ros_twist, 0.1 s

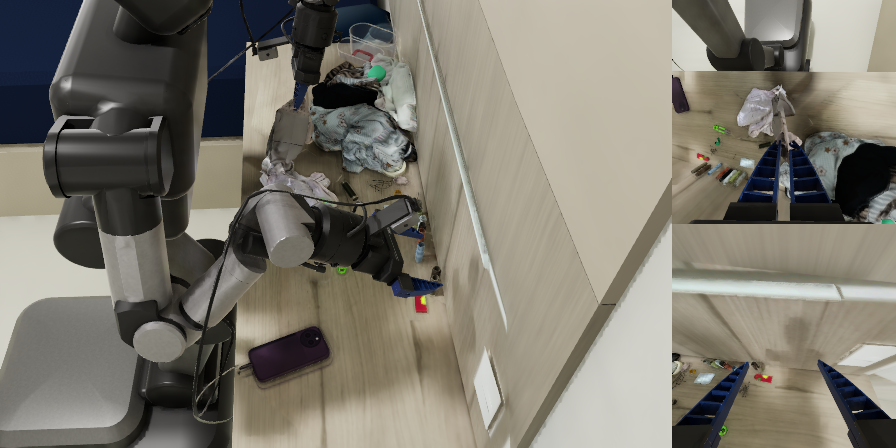R 444 -216 261, 83 13 -54, 15 -99 -1, 102. L 235 293 190, -25 -22 -94, -10 97 -20, 10. Camera 255 -863 1149, 4 64 -77, 100 -6 0

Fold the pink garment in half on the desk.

right_twist: {linear: {x: 0.000, y: 0.000, z: 0.000}, angular: {x: 0.00, y: 0.00, z: 0.00}}
right_gripper: {position: 0.102}
left_twist: {linear: {x: 0.013, y: -0.060, z: 0.003}, angular: {x: 0.31, y: 0.00, z: -0.02}}
left_gripper: {position: 0.000}
